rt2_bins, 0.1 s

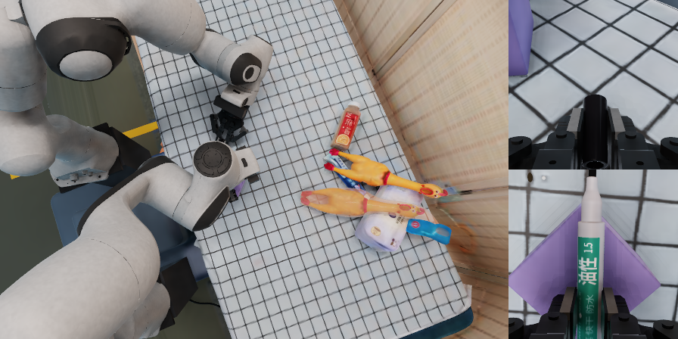R 361 -14 93, -1 -1 -100, 1 -100 1, 14. L 387 123 22, -63 -53 -57, -64 77 0, 14. Camera 389 -134 936, 7 15 -99, 93 -38 1

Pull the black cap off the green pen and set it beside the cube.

0 128 128 128 128 128 128 243 128 128 128 128 128 128 244
